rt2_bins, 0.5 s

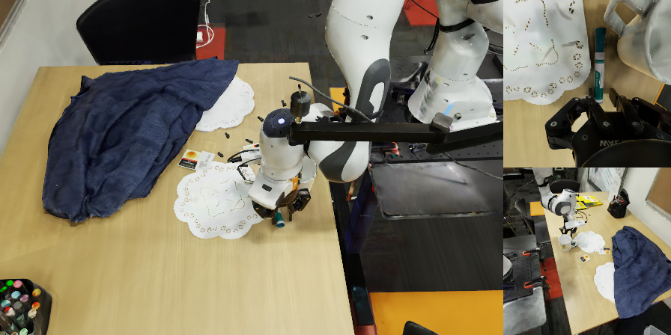R 434 255 18, -5 -2 -100, -99 -14 5, 38. Camera 543 844 951, -4 -63 -78, -100 6 0

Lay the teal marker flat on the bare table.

0 128 128 128 127 127 128 146
